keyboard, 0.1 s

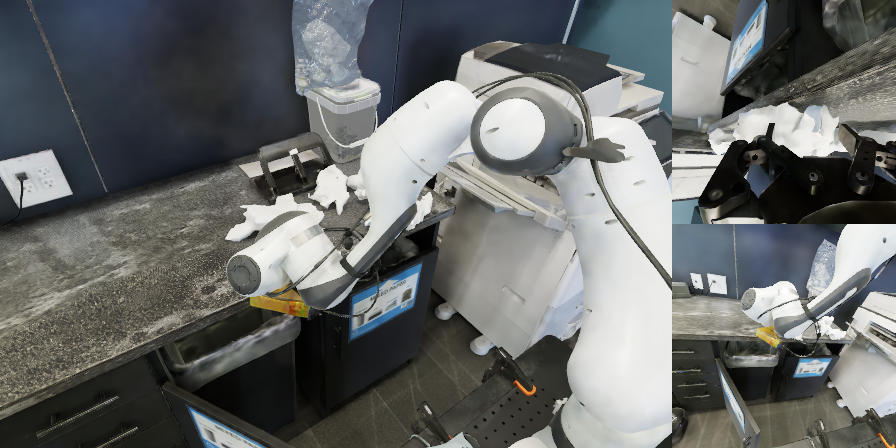R -69 694 740, 24 61 76, -96 3 27, 82. Camera 737, 0 62 78, 100 -1 0

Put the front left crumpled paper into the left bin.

> x40
